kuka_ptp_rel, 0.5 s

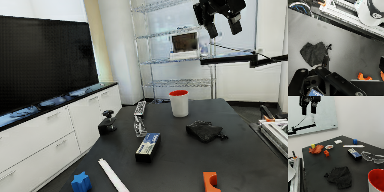R joints 0 -40 -6 -146 -11 87 -24, 246 -68 338, -33 -10 -94, -36 93 3, 87. Camera 371 417 344, 21 -94 -28, -97 -18 -15

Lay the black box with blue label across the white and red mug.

PTP_REL {A1 3.33, A2 9.91, A3 -1.32, A4 1.44, A5 -1.86, A6 11.66, A7 -8.91}
